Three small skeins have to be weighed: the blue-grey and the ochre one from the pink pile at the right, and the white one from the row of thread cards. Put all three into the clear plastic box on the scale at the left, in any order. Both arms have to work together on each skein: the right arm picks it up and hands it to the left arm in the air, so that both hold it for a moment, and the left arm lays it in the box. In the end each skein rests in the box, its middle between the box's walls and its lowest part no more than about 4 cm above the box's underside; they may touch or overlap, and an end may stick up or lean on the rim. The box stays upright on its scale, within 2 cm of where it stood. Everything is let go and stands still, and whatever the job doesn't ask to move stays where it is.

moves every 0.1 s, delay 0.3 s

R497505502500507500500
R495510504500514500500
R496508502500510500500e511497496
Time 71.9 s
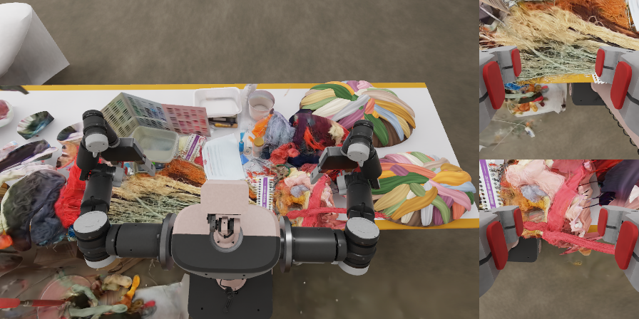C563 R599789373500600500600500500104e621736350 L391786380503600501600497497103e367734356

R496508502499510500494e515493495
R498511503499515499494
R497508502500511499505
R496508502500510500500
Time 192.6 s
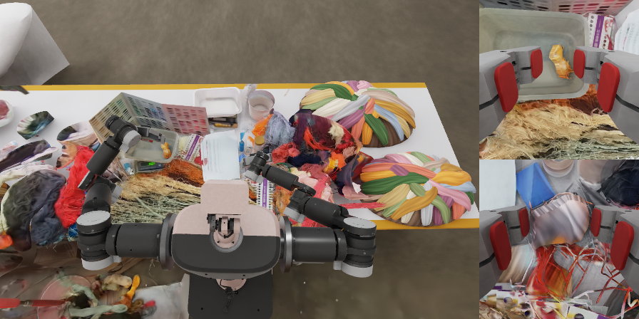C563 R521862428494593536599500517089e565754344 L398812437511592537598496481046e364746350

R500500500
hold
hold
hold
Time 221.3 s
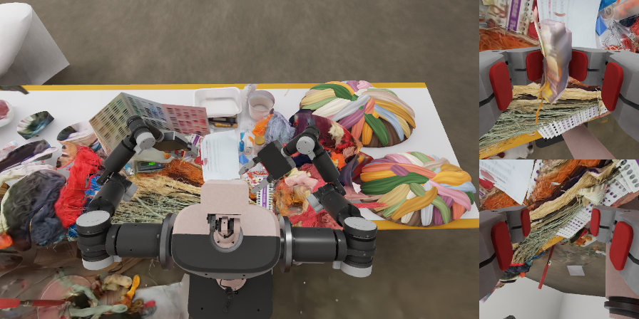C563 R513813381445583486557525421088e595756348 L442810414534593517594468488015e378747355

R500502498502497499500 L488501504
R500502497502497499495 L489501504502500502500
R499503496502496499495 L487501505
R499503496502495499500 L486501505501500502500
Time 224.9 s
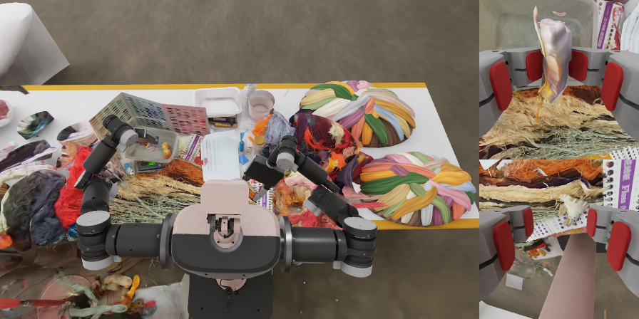C563 R512823369465593486590529469079e588755349 L393813432509594532599496485015e361744350

R500503497502496499500e491504496 L486501504501500502500
R500503497502496499500e490506495 L486501504501500502500
R498503495502495499500 L486501505501499503500
R499503497502496499500 L486502505501499503500
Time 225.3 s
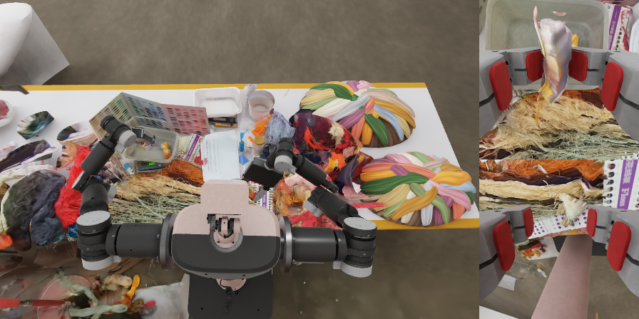C563 R512824368468594488593528475079e586756349 L388814434506594534599499484015e359744349

R499502498501497499500 L490501503
R499503498502496499500 L491504504501500501500
R499504497503495499500e492506495 L490507506501500502500
R500504496503495499500e490507494 L489508506501500502500
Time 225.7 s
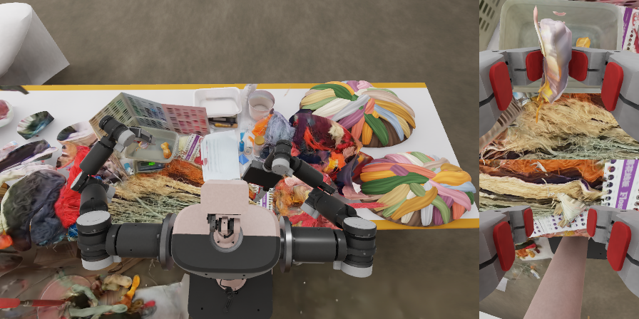C563 R511825367470594488594528481079e584758348 L383814436503593536599503485015e358744348

R498504495502495499500 L489507506501500502500
R499504496502495499500 L489507505501500502500
R499504497503495499500 L490508506501500502500
R500503498502497499500 L494505503
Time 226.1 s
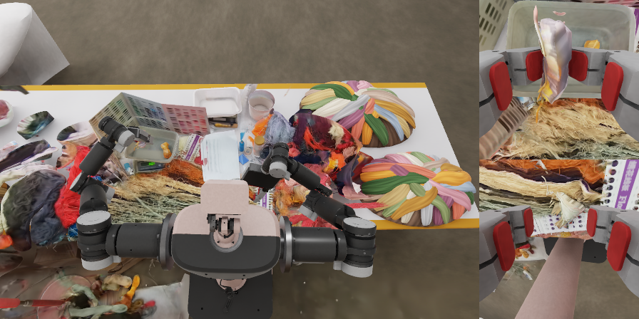C563 R511827366472595489596527488079e582759346 L379817438501593538599505485015e358744348

R500502498501497499500e491505495 L497507503
R499503497502496499500e489506493 L497511505
R497504495502495499500 L497513505
R499505496502495499500 L498513505
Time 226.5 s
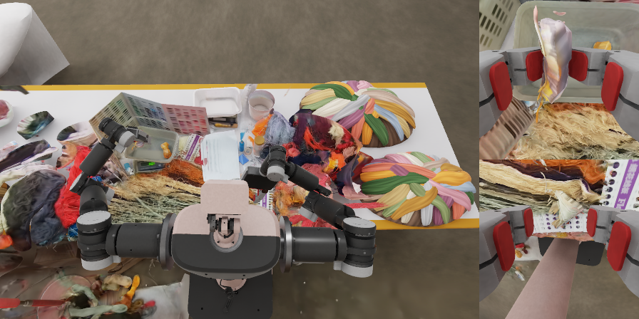C563 R511828365475596491597525495079e580759346 L376819441499592539599507485015e358745347

R499504496502495499500 L497513505
R499504496502495499500 L497513506
R500504497502496499500e492506493 L498512505
R500504497502496499500e491508491 L499512505
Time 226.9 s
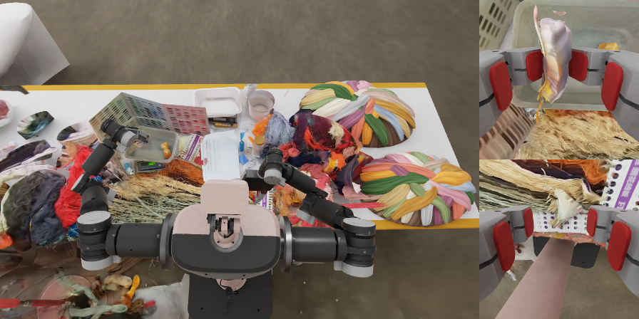C563 R511830363477597492597523502079e578761344 L375824443499592539599507485015e359746347

R498504496502496499500 L499513505
R499504496502496499500 L500513505
R499504496502496499500 L500513505
R499504497502496499500 L500513505
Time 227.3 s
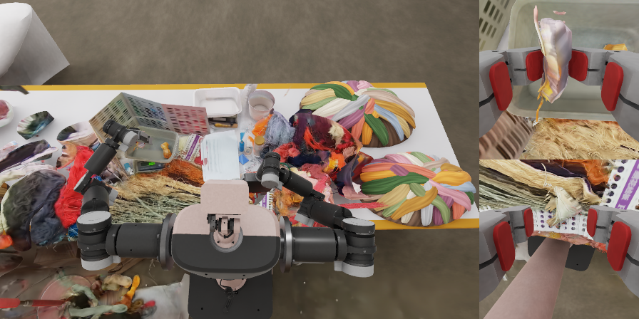C563 R510832362479598494597522509079e575763342 L374830445499592539599507486015e360747348

R500504497502496499500e493506492 L500513505
R500504497502496499500e492507491 L500513505
R498503496501496500500 L500511504
R498506495503493499500 L500505502500500500533
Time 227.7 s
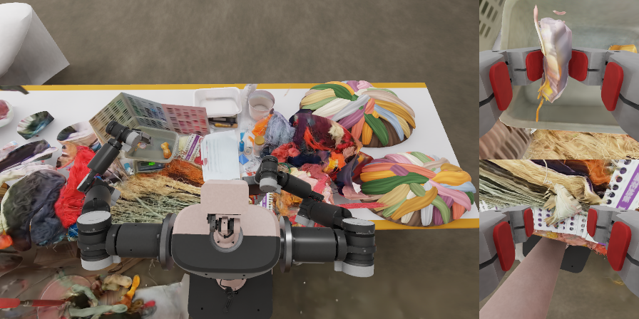C563 R510833361481598496597519516079e575764341 L374835448499592539599507486015e363748349

R499510492506490497500 L500501500500500500533
R499510492505490497500e492509488 L499500500500500500511
R500505495502495499500e491508488 L499495498
R498501497 L500489496
